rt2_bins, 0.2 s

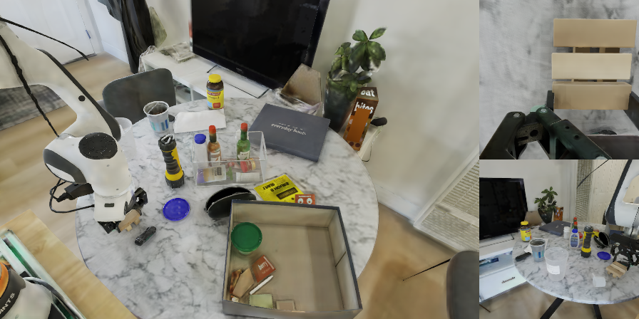R 297 44 38, 1 16 -99, 100 -4 0, 73. Camera 130 -470 743, 58 40 -71, 58 -81 2

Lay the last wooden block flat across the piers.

0 128 128 128 128 128 128 162
